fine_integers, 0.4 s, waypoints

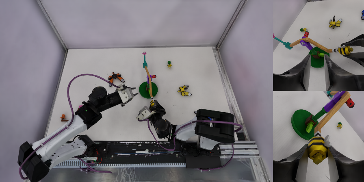R 228 -54 117, 94 32 -9, 30 -68 67, 34. L 229 44 267, 47 -87 -12, -84 -40 -36, 23. Camera -150 17 968, 48 2 -88, -1 -100 -3
22760,-5374,11659,18409,10866,19060,3409,22950,4429,26744,15469,-13705,17124,2346

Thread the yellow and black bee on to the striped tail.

24083,-5362,11306,18511,10890,18996,0,22940,4431,26720,15453,-13696,17137,2262
